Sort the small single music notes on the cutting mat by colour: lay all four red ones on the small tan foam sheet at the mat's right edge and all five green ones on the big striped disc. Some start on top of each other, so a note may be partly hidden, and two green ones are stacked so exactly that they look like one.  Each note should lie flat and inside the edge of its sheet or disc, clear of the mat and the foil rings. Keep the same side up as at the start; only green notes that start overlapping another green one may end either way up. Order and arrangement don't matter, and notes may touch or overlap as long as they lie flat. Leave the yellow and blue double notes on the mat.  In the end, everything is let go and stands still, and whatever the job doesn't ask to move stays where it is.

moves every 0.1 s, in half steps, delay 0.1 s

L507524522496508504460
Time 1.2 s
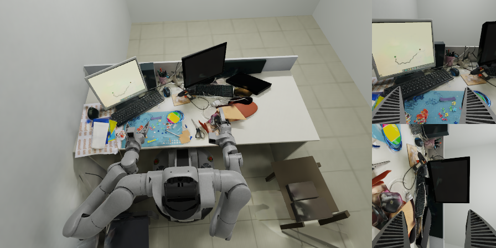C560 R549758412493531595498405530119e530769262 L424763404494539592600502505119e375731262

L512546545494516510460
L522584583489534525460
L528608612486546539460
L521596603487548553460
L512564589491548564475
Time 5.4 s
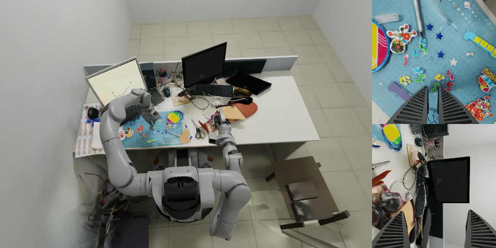C560 R549758412493531595498405530119e530769262 L433825436499600498437498423019e422686374

L496512502
L496508502
L496508502
L496508502500500500495
L496508502500500500495
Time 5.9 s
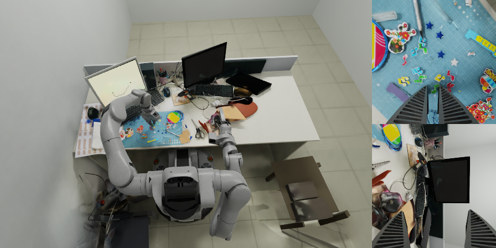C560 R549758412493531595498405530119e530769262 L433826436499600498437498423019e423688374

L496508502500500500495
L498504504502500500495e494502500
L498504502502498500495
L498504502502498500495
L496502508502498502495
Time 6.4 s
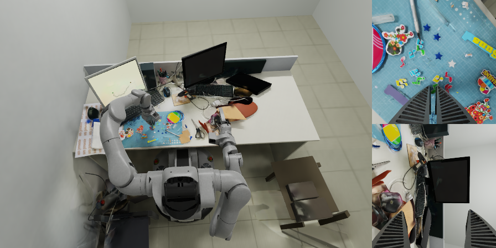C560 R549758412493531595498405530119e530769262 L433825435499600497436498423009e422687374

L496502504502498502495
L496502502502498500495
L496502500500500500509
L496496500
L496490500
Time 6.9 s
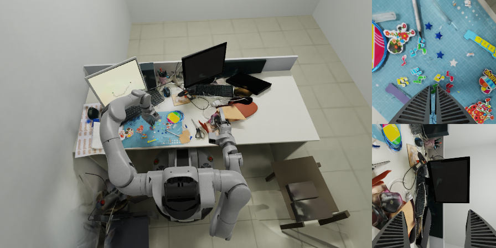C560 R549758412493531595498405530119e530769262 L433825436499600498437498423009e422687374

L500480502
L502474502
L508472502
L514474503
L510484504
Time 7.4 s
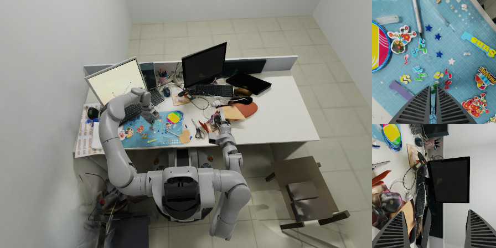C560 R549758412493531595498405530119e530769262 L434820436499600498436498423009e422684373

L506492502
L502496500
L502498502
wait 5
L512494503502498500500
L524490505
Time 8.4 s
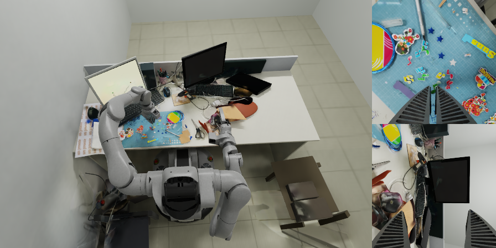C560 R549758412493531595498405530119e530769262 L435819437498600498437498422009e423683373

L555490515506496498500
L575496522508494498500
L597498527510494498500
L607500527510494498500
L601514523508494498500e542520508
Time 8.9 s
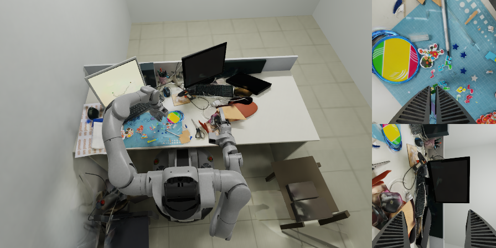C560 R549758412493531595498405530119e530769262 L454817443500600505442504419009e430683374

L589524520508494498500e540530508
L553532513504496500500
L538528508504498500500
L518520505
L508514500
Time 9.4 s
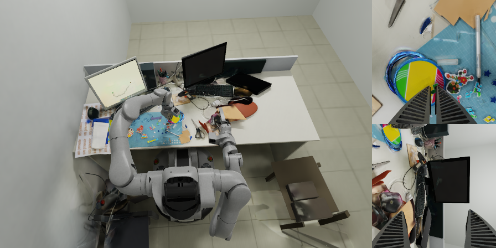C560 R549758412493531595498405530119e530769262 L468823446501600510444508417009e437687375

L502506500500500498514
L500502502500500498514
L500500502500500500509
hold
hold
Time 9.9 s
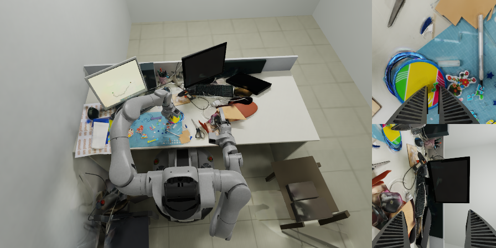C560 R549758412493531595498405530119e530769262 L468823446501600510444508417021e437687375

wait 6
L490488496500506500507
L478476493498512500507
L445470485496528504493
L419472478494540506490
L399482469492548506494
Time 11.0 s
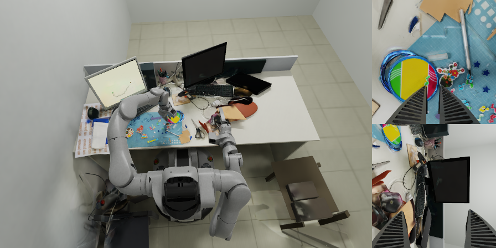C560 R549758412493531595498405530119e530769262 L459820442500600506431505428016e432685375

L392490465492552506500
L397500469492550504500
L409504471492546502500e454518496
L435508479494532500500e466518496
L455514480496518500500
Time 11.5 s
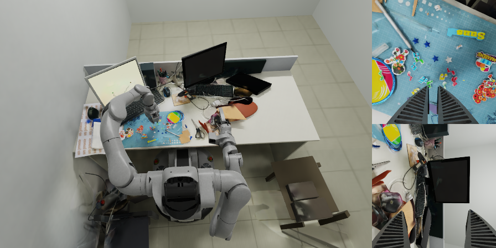C560 R549758412493531595498405530119e530769262 L436819435499600500408499461016e423685373

L478508491498508500500
L490502496
hold
hold
hold
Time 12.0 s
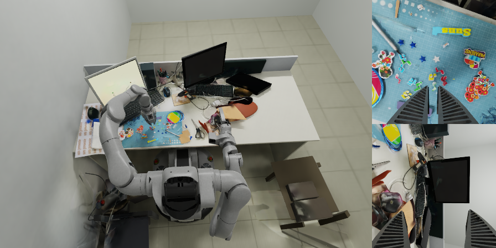C560 R549758412493531595498405530119e530769262 L433820434499600499407498464016e421687373

L498516496
L498530494
L496532496
L496526498
L496516502
L496512502
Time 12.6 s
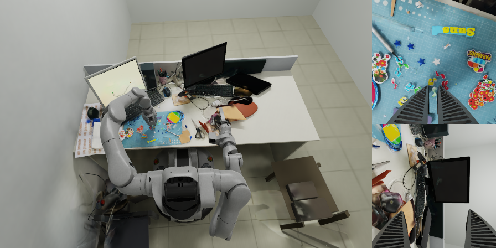C560 R549758412493531595498405530119e530769262 L434825433499600499407499464016e421689374

L496508502
L498506500
L498506500500500502495
L498508500500500502495
L498504500500500500495
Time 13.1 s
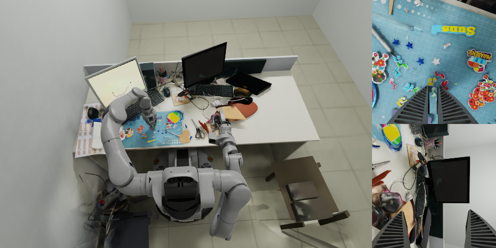C560 R549758412493531595498405530119e530769262 L433826433499600499407498464014e422690374

L500504500502500500495
L498500500502500500495
L498500500500500500495
L496496504502498500495
L498498502502500500495
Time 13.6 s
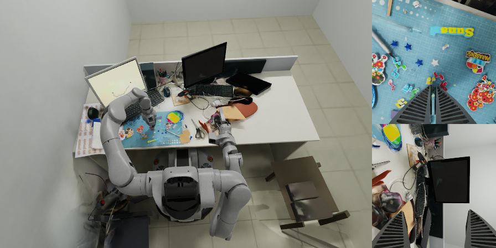C560 R549758412493531595498405530119e530769262 L433826433498600499407498465004e421689374

hold
hold
L498492502
L498486502500500500509
L498480502
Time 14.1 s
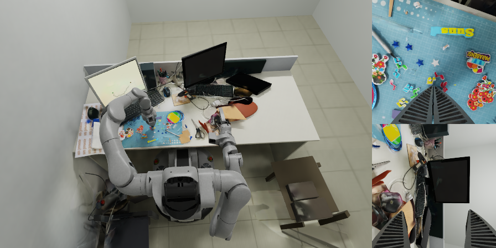C560 R549758412493531595498405530119e530769262 L433825433499600500406499465000e420688374

L502474500
L508472502
L514474503
L512484503
L508492500
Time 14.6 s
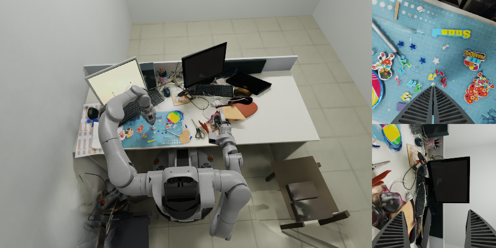C560 R549758412493531595498405530119e530769262 L434820434499600500407499464000e420685373

L504496498
L504496500
L504498498
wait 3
L500500502500500500518
L498500502500500502518
L494500504500500502511
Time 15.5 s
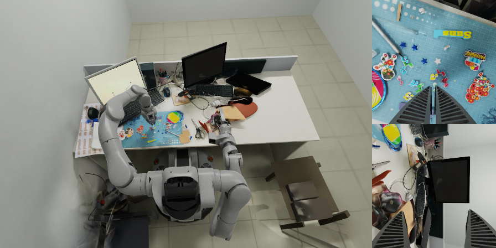C560 R549758412493531595498405530119e530769262 L434819434498600499406498465015e420685373

L492502504
L492504504
L494506502
L496504500
hold
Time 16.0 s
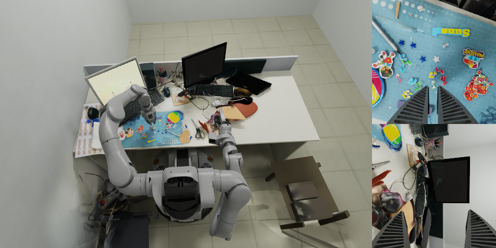C560 R549758412493531595498405530119e530769262 L433819434498600499407498464016e421686373

hold
hold
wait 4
L500518498
L500532498
L500530500
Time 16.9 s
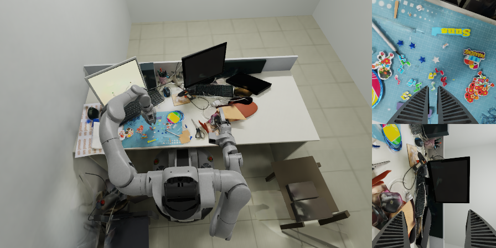C560 R549758412493531595498405530119e530769262 L433821434498600499406498465016e421687373

L500522504
L500514504
L500510504
L500506504
L498504506
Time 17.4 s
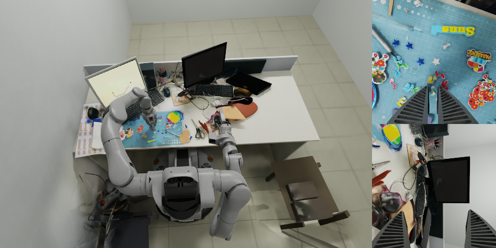C560 R549758412493531595498405530119e530769262 L433826433498600499406498465016e422690374

L498502506500498500495
L500502506500498500495
L498504504502498500495
L500502502502498500495
L500502502500500500495
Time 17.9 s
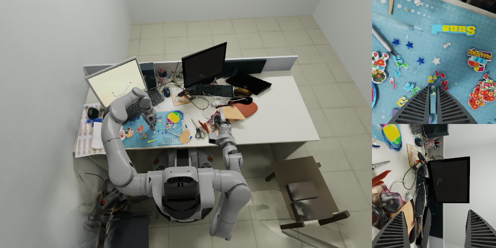C560 R549758412493531595498405530119e530769262 L433826433499600499406498465008e422690374

L498498506502498500495
L498498506502498500495
L498498504502498500495
L498500504500500502495
L498500504500500502495
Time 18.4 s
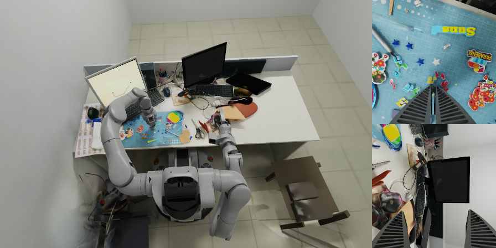C560 R549758412493531595498405530119e530769262 L433826434498600499407498465005e422690374

L500494504500500500509
L500486502
L502478502
L506472502
L510470504
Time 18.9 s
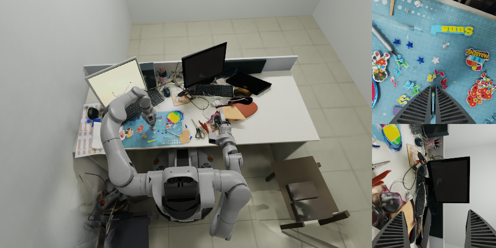C560 R549758412493531595498405530119e530769262 L433824434498600499406498465005e422689374

L514472507
L510482504
L506490502
L504496500
L504496500
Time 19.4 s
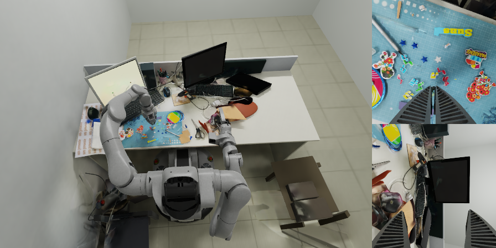C560 R549758412493531595498405530119e530769262 L434820435498600499407498464005e422687374

L504496500
L504498500
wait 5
L514492503502490500500
L526484507502482500500
L555486517504462500500
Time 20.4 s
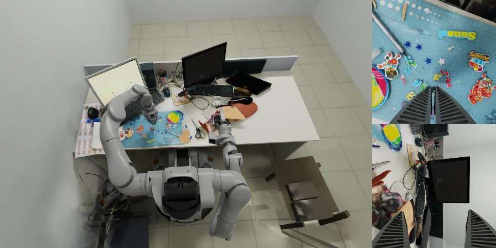C560 R549758412493531595498405530119e530769262 L437819434499600499408498461005e423685374

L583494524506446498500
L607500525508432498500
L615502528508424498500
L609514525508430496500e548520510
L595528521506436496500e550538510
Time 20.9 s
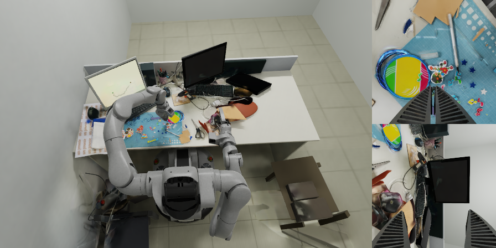C560 R549758412493531595498405530119e530769262 L463816441502600505442505419005e430683374

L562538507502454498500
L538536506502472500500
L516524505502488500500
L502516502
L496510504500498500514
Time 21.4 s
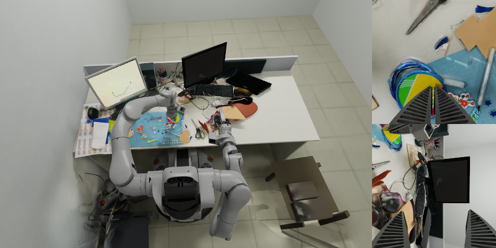C560 R549758412493531595498405530119e530769262 L476822443502600508467508406004e438689376

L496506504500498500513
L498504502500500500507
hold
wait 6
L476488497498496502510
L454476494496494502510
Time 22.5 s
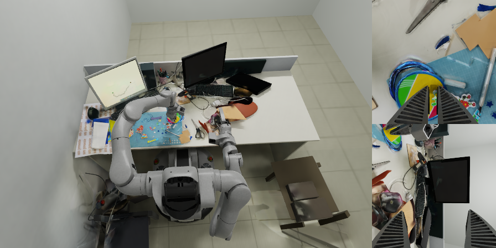C560 R549758412493531595498405530119e530769262 L475823444502600507468508406017e437690376

L415474488492490502500
L389480482488488501496
L405492485488488501495
L434498493492492502500
L468500498
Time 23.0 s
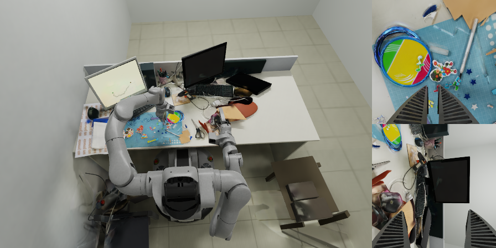C560 R549758412493531595498405530119e530769262 L456819440499600499475499403019e429687375

L488502499
hold
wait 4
L494514498500490500508
L494530496500480498508
L498530498500484498500
